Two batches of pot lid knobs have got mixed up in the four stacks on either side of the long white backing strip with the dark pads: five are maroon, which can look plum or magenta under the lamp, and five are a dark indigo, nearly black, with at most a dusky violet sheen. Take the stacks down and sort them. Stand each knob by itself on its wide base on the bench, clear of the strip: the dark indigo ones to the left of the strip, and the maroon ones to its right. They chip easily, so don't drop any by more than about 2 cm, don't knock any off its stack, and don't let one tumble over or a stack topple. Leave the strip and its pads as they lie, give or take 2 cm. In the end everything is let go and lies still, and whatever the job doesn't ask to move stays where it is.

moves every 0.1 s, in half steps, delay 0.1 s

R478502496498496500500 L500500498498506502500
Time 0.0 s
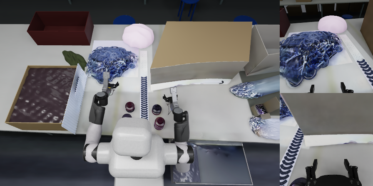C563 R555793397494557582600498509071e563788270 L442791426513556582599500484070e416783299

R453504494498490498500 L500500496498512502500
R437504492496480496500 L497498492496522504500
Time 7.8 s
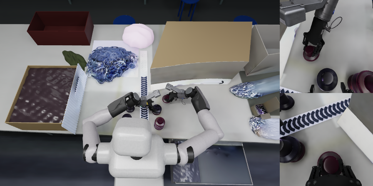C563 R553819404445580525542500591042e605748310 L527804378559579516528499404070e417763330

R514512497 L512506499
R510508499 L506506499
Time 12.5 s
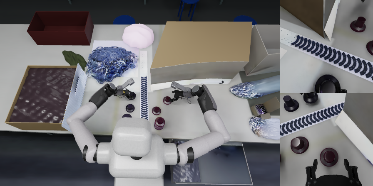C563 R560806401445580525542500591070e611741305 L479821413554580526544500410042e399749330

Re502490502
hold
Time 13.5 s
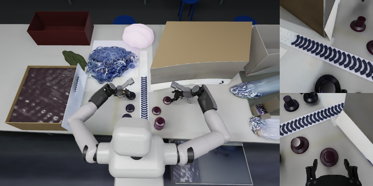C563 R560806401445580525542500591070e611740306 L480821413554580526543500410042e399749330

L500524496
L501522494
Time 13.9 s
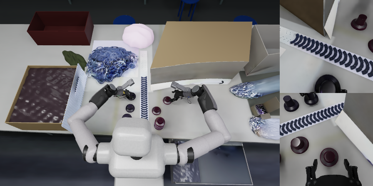C563 R560806401445580525542500591070e611740306 L480824413554580526543500410042e400750330

L500506498500498500515
L500506498500498500515
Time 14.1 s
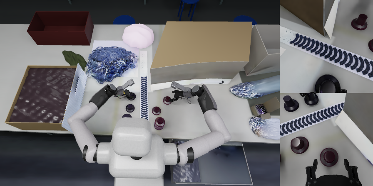C563 R560806401445580525542500591070e611740306 L480825413554580527543501410044e400750330

R495488484500498500500 L499484494500502500526
R487478469500494500500 L499464492498504500517
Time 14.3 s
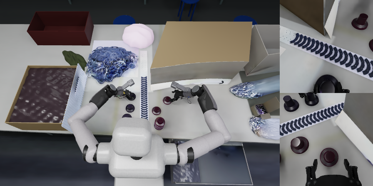C563 R560805400445580525541500591070e612740305 L480824412554580526543500410060e399750330

R484474459500490500500 L497442486500510498510
R484474455498486500500 L496432480502514498500
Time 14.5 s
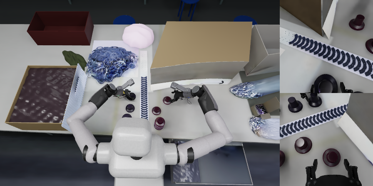C563 R558803396444579524538499592070e613738303 L480819410556580523540499408070e397748329

R484474453498484500500 L489436471502514500500
R482474454500482500500 L488440463502514502500
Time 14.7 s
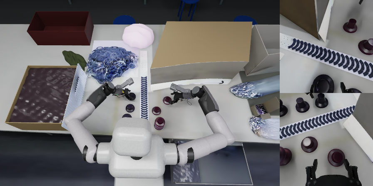C563 R556800391443580520533500594070e614737301 L479812408557579521535500406070e394745328

R480476454502482500500 L488448455500514502500
R480478454502484500500 L489450451500516500500
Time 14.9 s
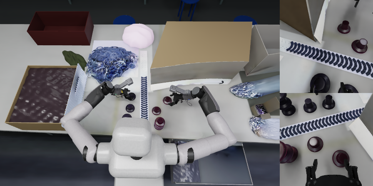C563 R554798386442580516527500596070e615735299 L478807403558580518530500405070e391742327

R479480450500484500500 L487456447500516500500
R481482448498484500500 L485460445502514502500
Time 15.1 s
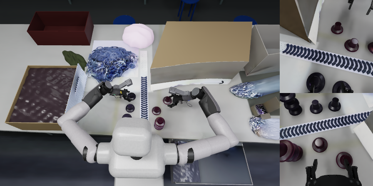C563 R552796382441579513521500598070e616733297 L477803398559579514524499403070e388739325

R481484450500484500500 L486464441502514502500
R479488450500484500500 L486466437500516500500
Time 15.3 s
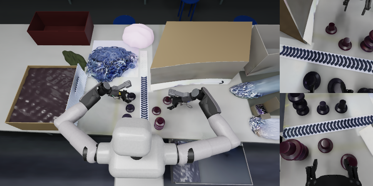C563 R550794377440579510516500599070e617732295 L476799392559580512520500402070e384737322

R479490446500482500500 L484470437500516500500
R479492446500482500500 L484472439500514500500
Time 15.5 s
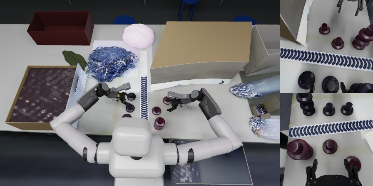C563 R548793372439579506510499600070e618731293 L474796386560579508514500401070e381735319

R479494446498484498500 L486476435500514500500
R479496446498484498500 L486478433502516500500
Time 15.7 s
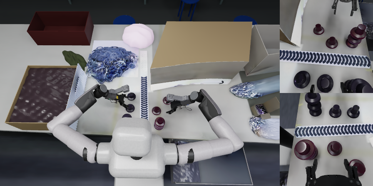C563 R546792366439579503504500600070e618729292 L473793379561579505509499400070e379733315

R479500446500484500500 L486482433502516502500
R481502448500484500500 L486486433500514502500e478492460
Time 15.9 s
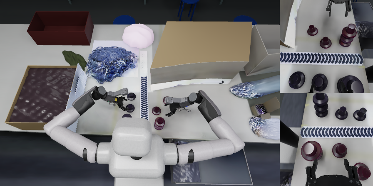C563 R544791361439580500498499600070e619728290 L472791372561580502503500400070e376731311

R489504465498490500500 L492492459500508500500e488498475
R489504471498490500500 L493496465500508498500
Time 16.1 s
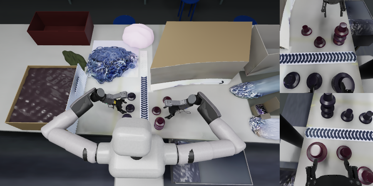C563 R542791358439579497494499600070e619728289 L471790367560580500499500400070e375730309

R489506469500490500500 L492498459500510500500
R487506467500490498500 L490500457498508502500
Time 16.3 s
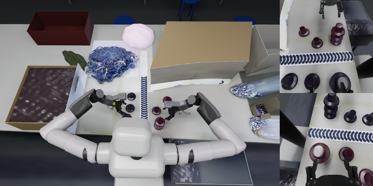C563 R541792355439579495491499600070e619727289 L470789364561580498496501400070e373730306

R492504477498494498500 L493502471
R492504481498494500500 L496508478500504500500
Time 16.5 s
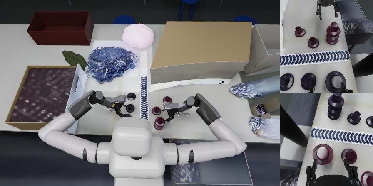C563 R540792352440580493488499599070e619727288 L469789361560580497494500400070e373729305

R494506482 L496514478500506500500
R494506480500494500500 L496516480
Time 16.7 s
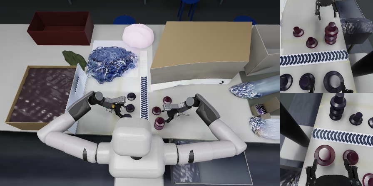C563 R539792351440579492487500599070e620727288 L469790359560580496492501400070e372729304

R495506484 L496512482498504500500
R497504484500496500500 L498512484
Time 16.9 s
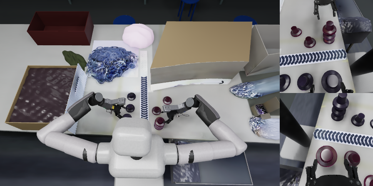C563 R539793349440579491485499599070e620726287 L469791358560580495491500400070e372729303

R497504486498496498500 L497512484500504500500
R497506486498496498500 L497512484
